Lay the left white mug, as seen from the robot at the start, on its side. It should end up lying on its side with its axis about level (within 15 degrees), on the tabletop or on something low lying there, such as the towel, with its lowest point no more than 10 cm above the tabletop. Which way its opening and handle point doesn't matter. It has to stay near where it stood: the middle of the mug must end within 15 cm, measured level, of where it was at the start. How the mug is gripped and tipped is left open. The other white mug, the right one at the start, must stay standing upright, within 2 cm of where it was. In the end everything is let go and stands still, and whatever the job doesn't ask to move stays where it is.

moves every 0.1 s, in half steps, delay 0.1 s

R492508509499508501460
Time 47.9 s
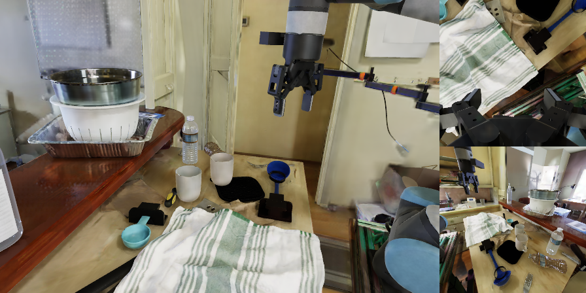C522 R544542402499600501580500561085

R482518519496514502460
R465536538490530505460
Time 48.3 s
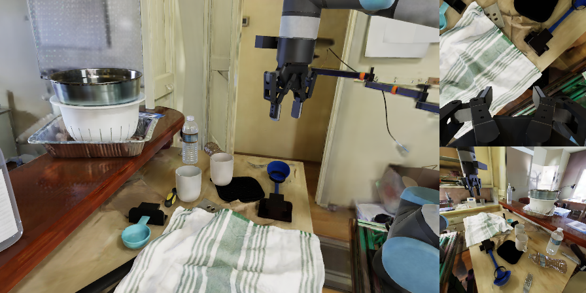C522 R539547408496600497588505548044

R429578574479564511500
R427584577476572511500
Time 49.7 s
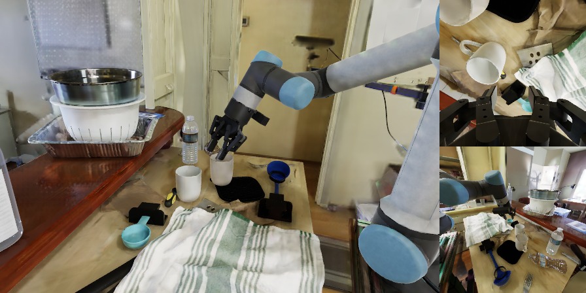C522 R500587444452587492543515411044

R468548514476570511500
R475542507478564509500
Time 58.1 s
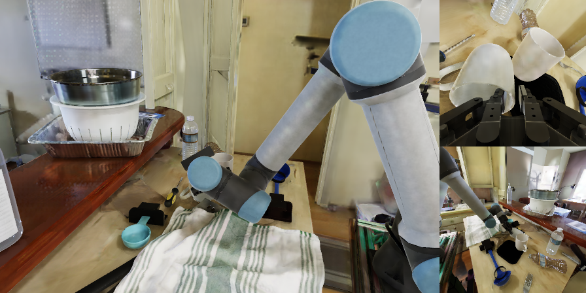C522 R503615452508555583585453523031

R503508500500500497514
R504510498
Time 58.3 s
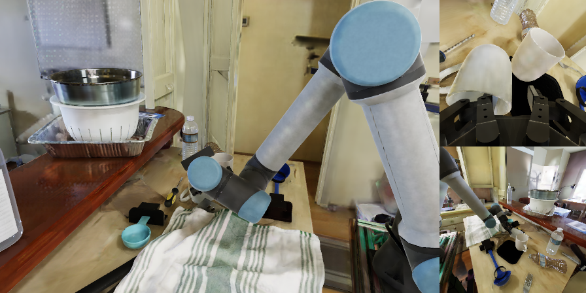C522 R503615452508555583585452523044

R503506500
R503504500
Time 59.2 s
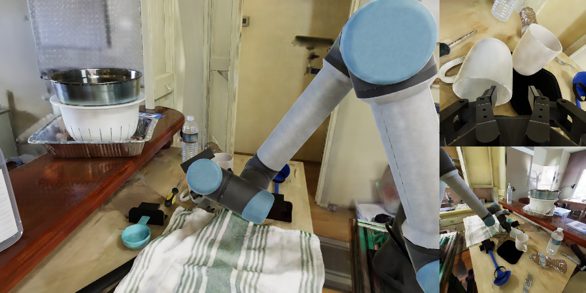C522 R504612445509555583584451523044

R495416441501500501540
R489406449500500503540
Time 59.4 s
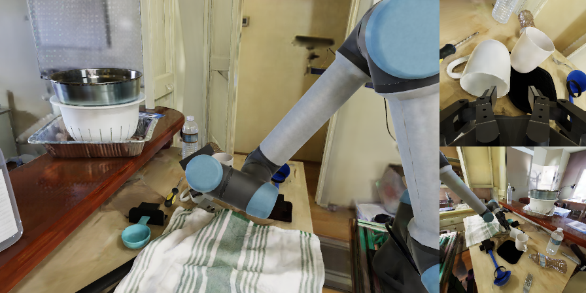C522 R504606439509555583584451523044

R487412467500500503540
R488428478499500501529
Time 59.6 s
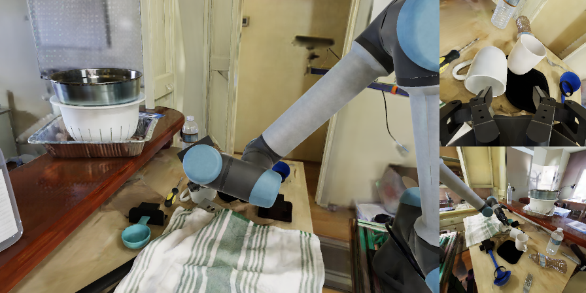C522 R502598435509555583584451523068

R491460492500500500517
R496478496501500501506
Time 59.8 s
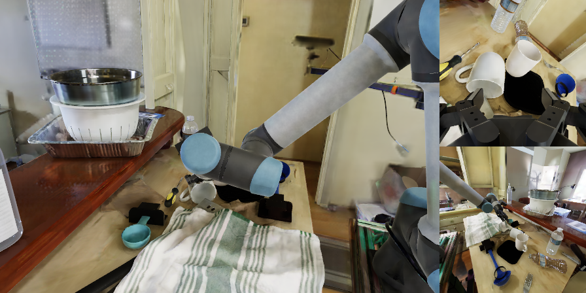C522 R502593435509555583584451524085

R499494499
R499494499
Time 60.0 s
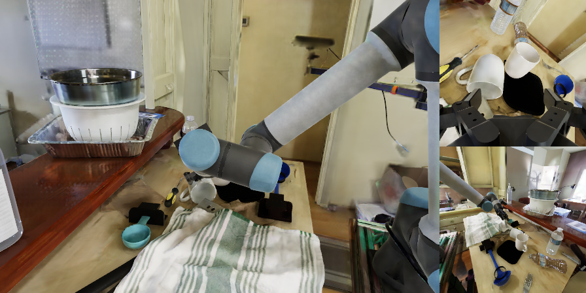C522 R502593435509555583584451523085

R499496499
hold
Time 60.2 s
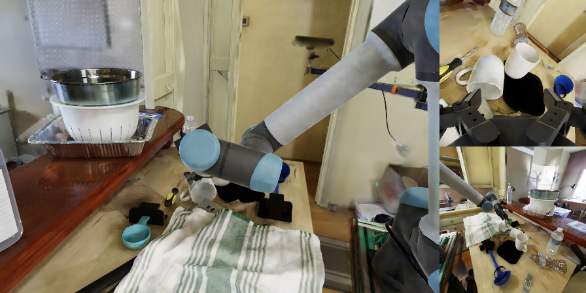C522 R502593434509555583584451523085

hold
hold
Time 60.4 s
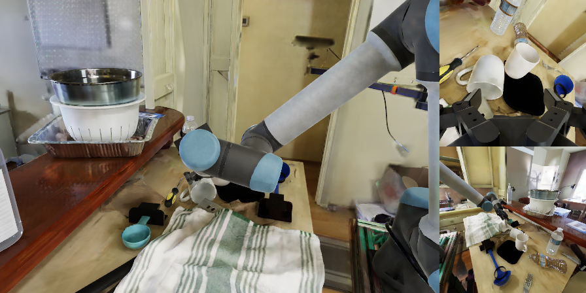C522 R502593434509555583584451523085

hold
hold
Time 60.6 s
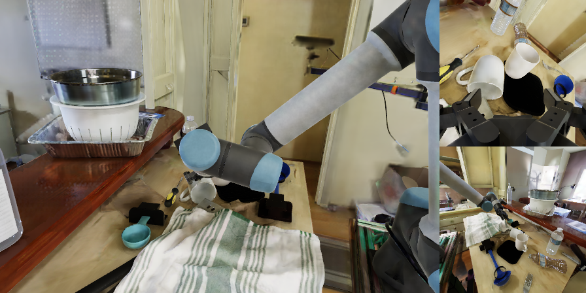C522 R502593434509555583584451523085

hold
hold
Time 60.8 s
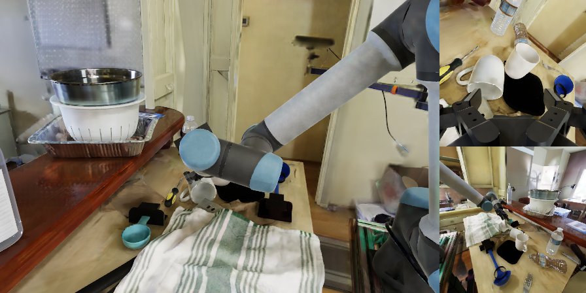C522 R501593434509555583584451523085

hold
hold
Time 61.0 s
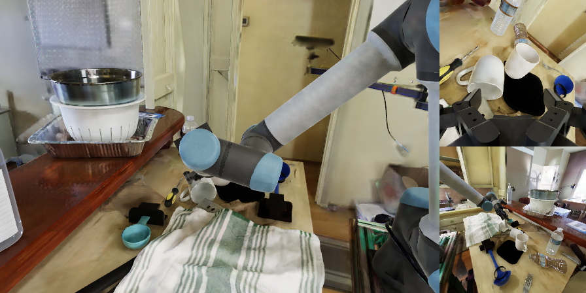C522 R501593434509555583584452523085

hold
hold
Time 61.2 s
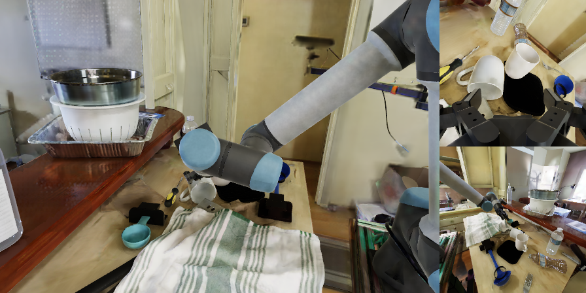C522 R501593434509555583584452523085

done
